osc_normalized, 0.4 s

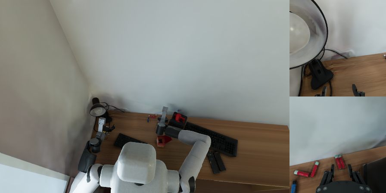R 551 -161 43, 69 -16 -70, -22 -98 0, 35. L 401 293 127, 81 -10 -58, -13 -99 0, 70. Camera -89 -8 1362, 54 2 -84, 9 -100 3

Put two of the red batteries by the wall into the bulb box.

[0.055, -0.017, -0.048, -0.001, -0.002, -0.011, -0.01, 0.000, 0.000, 0.000, 0.000, 0.000, 0.000, -1.00]
